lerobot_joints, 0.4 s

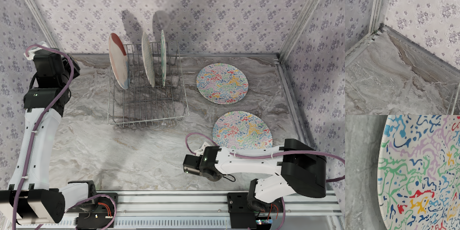R joints 70 81 40 -66 39 25, 148 -207 70, 52 -43 -74, 58 -45 67, 30. L joints 0 68 74 -33 -18 -27, 363 367 345, 84 34 -43, 48 -83 28, 52. Camera -171 3 931, 51 0 -86, 0 -100 0
{"right_j1.pos": 70.1, "right_j2.pos": 80.9, "right_j3.pos": 39.8, "right_j4.pos": -65.7, "right_j5.pos": 39.2, "right_j6.pos": 24.6, "right_grip.pos": 32, "left_j1.pos": 0.3, "left_j2.pos": 67.5, "left_j3.pos": 74.4, "left_j4.pos": -33.2, "left_j5.pos": -17.5, "left_j6.pos": -26.7, "left_grip.pos": 56}

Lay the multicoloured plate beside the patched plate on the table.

{"right_j1.pos": 67.7, "right_j2.pos": 85.8, "right_j3.pos": 32.1, "right_j4.pos": -49.4, "right_j5.pos": 39.2, "right_j6.pos": 20.3, "right_grip.pos": 31, "left_j1.pos": 0.3, "left_j2.pos": 67.5, "left_j3.pos": 74.4, "left_j4.pos": -33.2, "left_j5.pos": -17.5, "left_j6.pos": -26.7, "left_grip.pos": 56}
